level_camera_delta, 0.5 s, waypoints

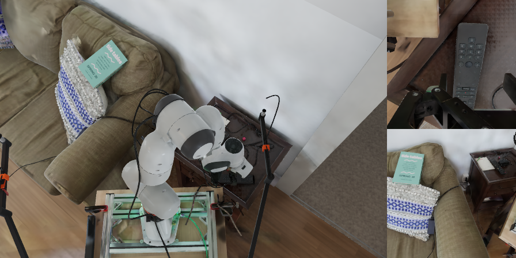R 178 1510 516, 8 100 0, -3 0 100, 73. Camera 1596, 0 89 45, 100 1 0

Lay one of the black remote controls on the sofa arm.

R529567498501504499501
